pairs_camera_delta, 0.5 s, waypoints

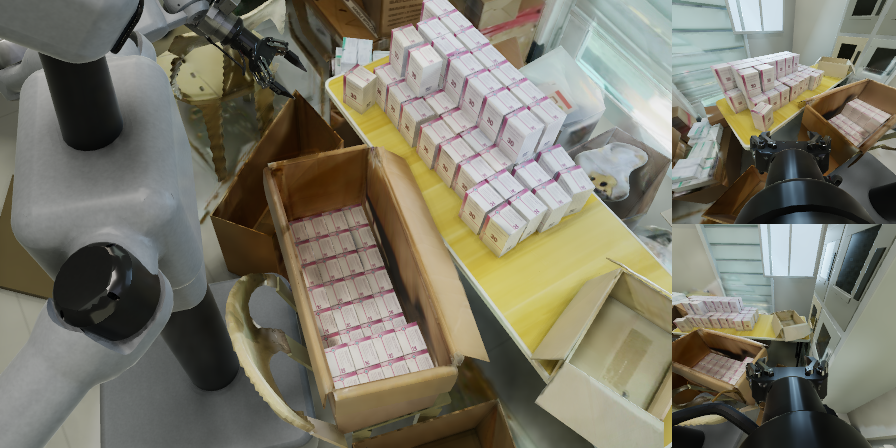R 87 333 792, 67 -10 74, 58 69 -43, 88. L -85 -317 1369, 76 51 41, -27 81 -53, 88. Camera 1131, 0 -52 -86

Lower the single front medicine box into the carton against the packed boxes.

L: position x=+67 y=+23 z=-38 rotation rx=+0.3 ry=+0.9 rz=+20.3 grip=-6
